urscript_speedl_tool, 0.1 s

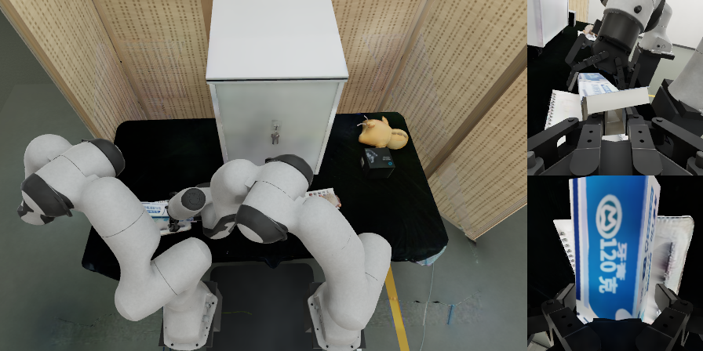R -355 1127 507, -46 85 24, 8 31 -95, 85. L -473 1059 484, 93 33 -13, -6 -22 -97, 18. Camera 1182, 1 86 52, 100 -1 0

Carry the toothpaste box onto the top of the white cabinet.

speedl(in_tool([0.005, -0.001, -0.003, 0.04, 0.00, 0.00]), a=5) # right
rq_move(1) # right
speedl(in_tool([0.016, 0.004, 0.008, 0.00, 0.00, 0.00]), a=5) # left
rq_move(198) # left
